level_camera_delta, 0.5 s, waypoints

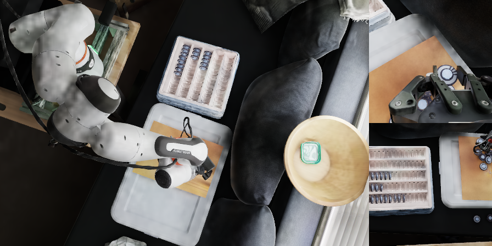R 100 1335 122, 51 82 25, 55 -10 -83, 41. Camera 1200, 0 98 22, 100 0 0

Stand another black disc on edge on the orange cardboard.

R449485530471426484460
